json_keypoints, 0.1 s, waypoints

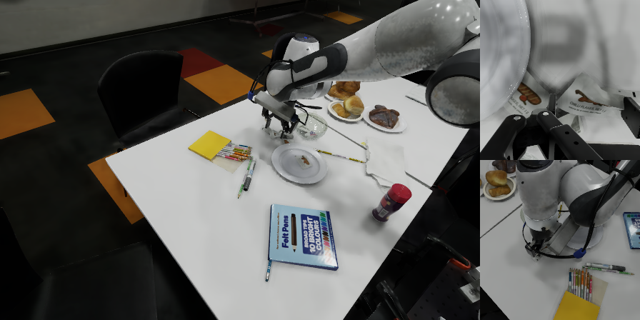R 758 -48 17, 7 1 -100, 97 23 7, 69. Camera 256 525 603, 54 -45 -71, -57 -82 9
{"arm": {"points": [749.9, -49.2, 137.0, 715.4, -57.8, 14.1, 801.4, -37.2, 20.5]}}

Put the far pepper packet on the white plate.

{"arm": {"points": [749.7, -49.1, 156.9, 734.6, -53.5, 35.5, 782.2, -42.2, 39.0]}}
